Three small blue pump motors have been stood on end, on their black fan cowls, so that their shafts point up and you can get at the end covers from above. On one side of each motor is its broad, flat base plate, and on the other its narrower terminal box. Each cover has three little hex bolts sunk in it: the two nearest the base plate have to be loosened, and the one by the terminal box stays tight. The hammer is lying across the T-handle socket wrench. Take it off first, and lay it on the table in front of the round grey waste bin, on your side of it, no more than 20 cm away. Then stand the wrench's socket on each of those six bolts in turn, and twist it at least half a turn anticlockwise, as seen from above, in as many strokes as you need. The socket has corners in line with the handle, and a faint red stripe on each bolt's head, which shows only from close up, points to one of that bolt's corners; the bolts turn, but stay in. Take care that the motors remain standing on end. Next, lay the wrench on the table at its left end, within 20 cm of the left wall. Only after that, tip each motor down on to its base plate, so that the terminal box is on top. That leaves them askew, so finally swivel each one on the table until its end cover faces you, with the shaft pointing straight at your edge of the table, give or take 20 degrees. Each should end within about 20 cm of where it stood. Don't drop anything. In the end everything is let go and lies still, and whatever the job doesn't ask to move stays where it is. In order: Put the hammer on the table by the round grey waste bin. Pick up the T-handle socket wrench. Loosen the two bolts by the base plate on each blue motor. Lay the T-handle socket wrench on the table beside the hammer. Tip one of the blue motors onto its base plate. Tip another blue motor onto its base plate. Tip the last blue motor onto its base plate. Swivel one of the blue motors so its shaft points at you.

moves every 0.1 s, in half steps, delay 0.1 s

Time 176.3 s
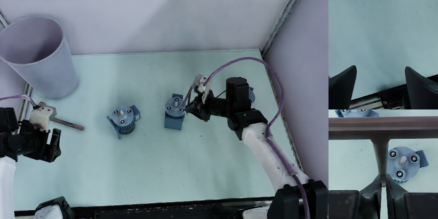C561 R523679351416538539542501591007 L410689317514587547596500471070

R495496493
R497498496
hold
hold
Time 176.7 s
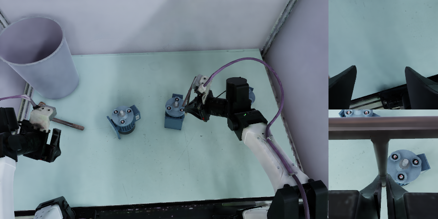C561 R522679351415537537540501592007 L410689317514587547596500471070

hold
hold
R507496511500514500494
R510490519500526500494
R512486528500538498494
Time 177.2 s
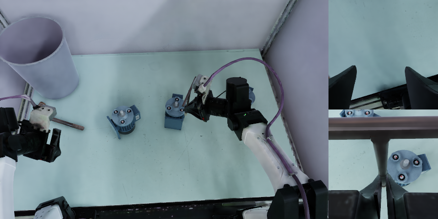C561 R522679351415537538542502591007 L410689317514587547596500471070

R518482535500546498494
R517480539502554498494
R519480539502560498494
R519488537502564498494
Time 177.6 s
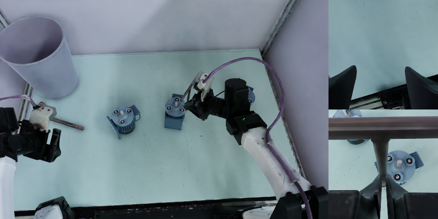C561 R522676353423538552557502582007 L410689317514587547596500471070

R521490537504568499494
R525494538504570499494
R529496540504572499494
R531492540506572499494
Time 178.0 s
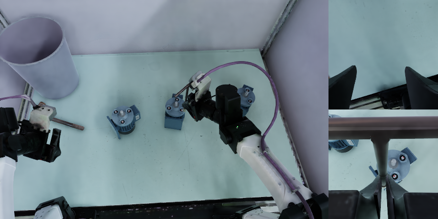C561 R521677355439540568575502566007 L410689317514587547596500471070

R533490539508572501494
R534490537508572501494
R534490535508572501494
R536492535508572501494
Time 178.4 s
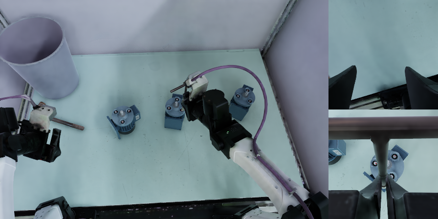C561 R521677356458540581589501546007 L410689317514587547596500471070

R534492537508572499494
R533494539506574499494
R529488540508574499494
R530480536508574499494
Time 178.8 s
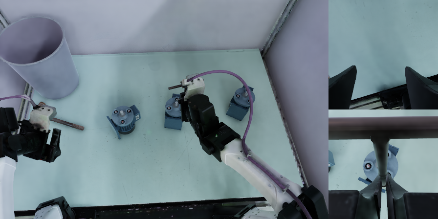C561 R521679358480541589597499522007 L410689317514587547596500471070

R534480531508574499494
R537486527506574497494
R540492521505574495494
R540496517505572493494
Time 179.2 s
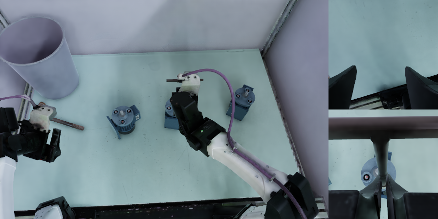C561 R521678362503540591600500497007 L410689317514587547596500471070

R541498509505572493494
R540500505505572493494
R538502501505570491494
R529500506511566495494
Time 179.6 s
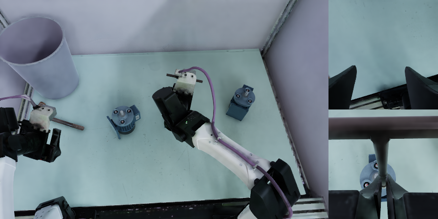C561 R520679364525542587596502471007 L410689317514587547596500471070

R525498507516562500494
R530500504520554503494
R535502496524546503494
R542508489519536496494
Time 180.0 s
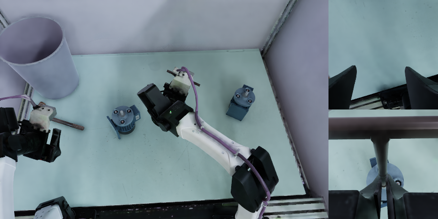C561 R519682365539542582587510453007 L410689317514587547596500471070

R542514487513530490494
R540526489505522480494
R540534489499518474494
R538538491496516469494
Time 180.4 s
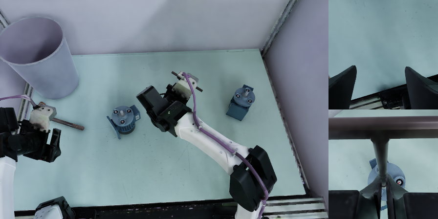C561 R520683365543541580583516447007 L410689317514587547596500471070

R538532491498514469494
R538526491498512469494
R535520493500512470494
R535520493500512470494
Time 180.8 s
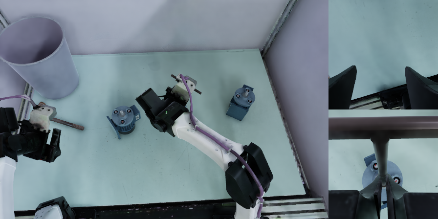C561 R520687364545542579583513446007 L410689317514587547596500471070

R535524495498512469494
R533522492498510469494
R535514493500510472494
R535506495501510474494
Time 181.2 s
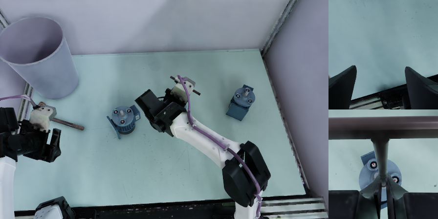C561 R520689364546543578583510446007 L410689317514587547596500471070

R535504493503510474494
R533504492503510474494
R535504495503510474494
R531500496503510476494
R527500497505508480494
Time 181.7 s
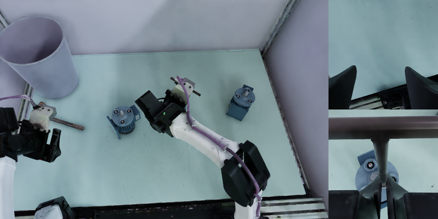C561 R522690364549541577583506444007 L410689317514587547596500471070

R521496497504508484494
R514490500505506491494
R508488501505504495494
R502490502
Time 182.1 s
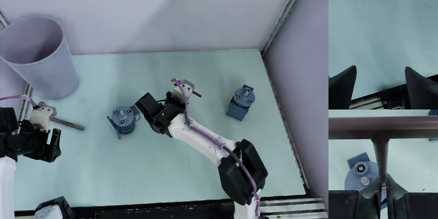C561 R525691363554537576582499442007 L410689317514587547596500471070

R497492504
R496494503
R496494503
R494496503
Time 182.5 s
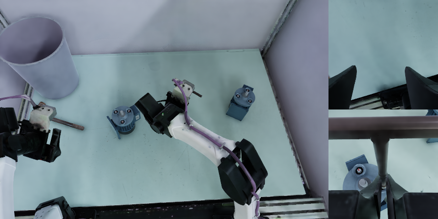C561 R525690363555536576581499442007 L410689317514587547596500471070

R494494503
R496494503
R496496503
R496496503
R496498501
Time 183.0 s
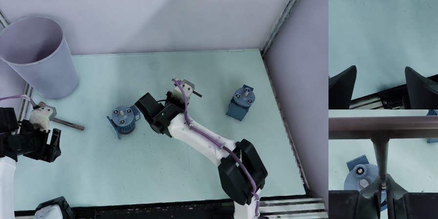C561 R525690363554536576581500442007 L410689317514587547596500471070

R496498501
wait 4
R498506500
R498510500496498499494
R498514500
R498518500496500497494
R498522502494500497494
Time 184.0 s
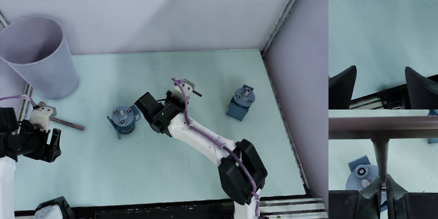C561 R525690363554535576581500442007 L410689317514587547596500471070

R498524502494500497494
R498520500494498497494
R500516498
R500514500496498497494
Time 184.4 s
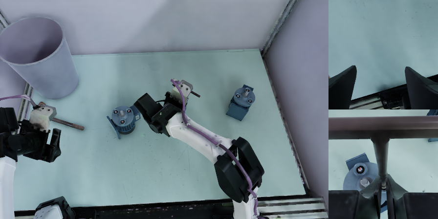C561 R525693364555536575581498442007 L410689317514587547596500471070

R500518500
R498522500494500497494
R498526500495500495494
R498526500495498495494
R500530500495498495494
